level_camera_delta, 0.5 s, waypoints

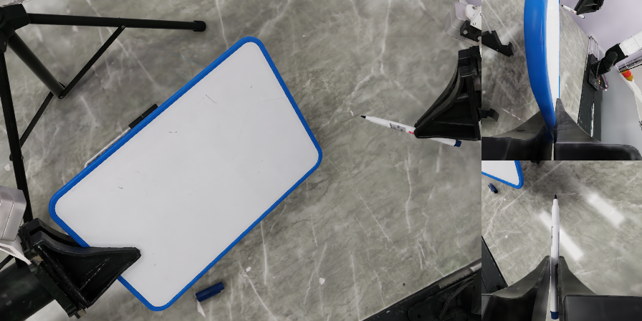R 243 636 233, -88 47 1, 26 48 84, 9. L -133 592 62, 79 10 60, 48 -70 -52, 3. Camera 755, 0 96 28, 100 0 0

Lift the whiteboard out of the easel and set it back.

R500500500500500500491 L424509550499498501497
